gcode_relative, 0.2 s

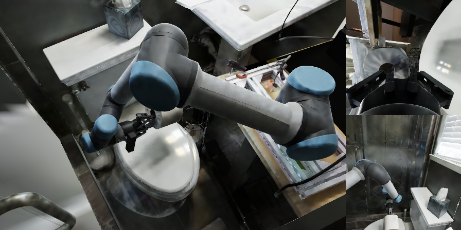R 408 272 231, -12 -94 -32, -3 33 -94, 37. Camera -82 593 1162, 41 -37 -84, -67 -74 0

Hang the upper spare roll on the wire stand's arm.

G91 G1 X10.1 Y-18.1 Z-5.4 A-6.3 B-0.5 C-1.5 S0.3
